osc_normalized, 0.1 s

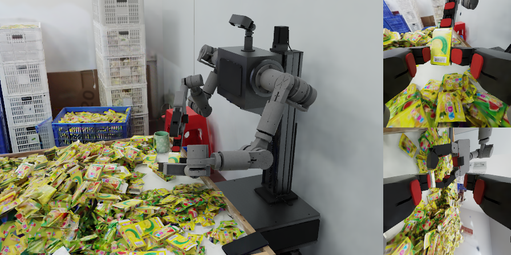R 402 82 193, 40 82 -41, 19 37 91, 106. L 404 128 96, -14 -91 -39, -96 22 -15, 29. Camera 903 1675 883, -32 -88 -34, -94 34 0

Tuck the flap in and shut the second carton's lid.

[0.003, 0.001, -0.002, 0.000, 0.000, 0.000, -0.99, 0.000, 0.000, 0.000, 0.000, 0.000, 0.000, 0.63]
